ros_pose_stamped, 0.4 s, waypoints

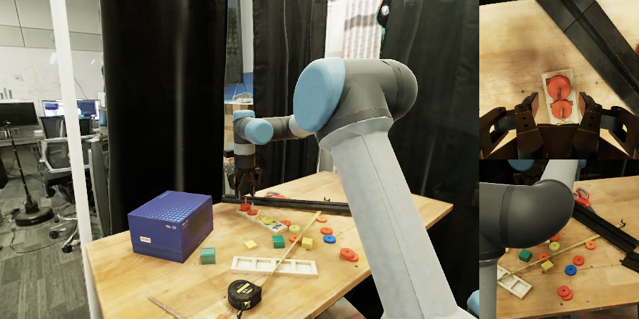R 704 -161 80, 0 0 -100, -24 -97 0, 51. Camera 52 474 444, 71 -66 -25, -69 -73 -3
pose: {position: {x: 0.7037, y: -0.1609, z: 0.0796}, orientation: {x: -0.993, y: 0.122, z: 0.001, w: 0.000}}
gripper: {position: 0.0509}

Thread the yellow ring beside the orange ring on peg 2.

pose: {position: {x: 0.5456, y: -0.1845, z: 0.0594}, orientation: {x: -1.000, y: -0.014, z: 0.000, w: 0.000}}
gripper: {position: 0.0507}
